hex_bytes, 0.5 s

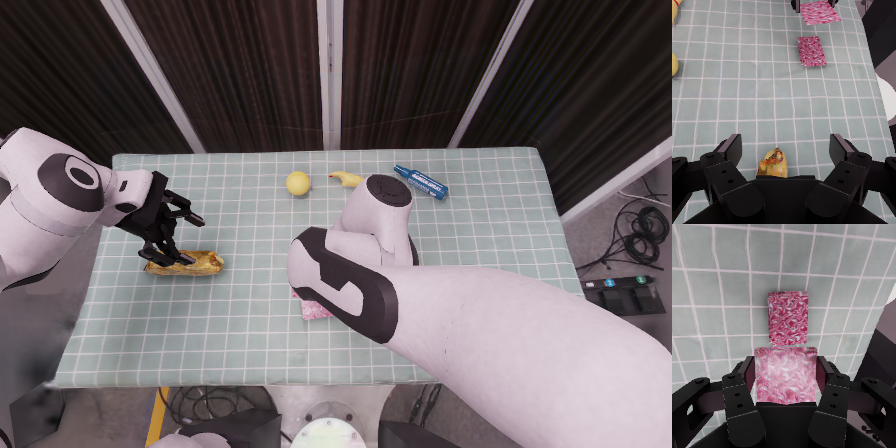R -26 772 194, -31 94 -17, 10 -15 -98, 52. L -288 711 264, 54 83 -13, -4 -12 -99, 78. Camera 894, 0 92 39, 100 0 0

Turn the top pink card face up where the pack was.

75E6DC6039032DA7D0954BB07FF9EB873E6288713E
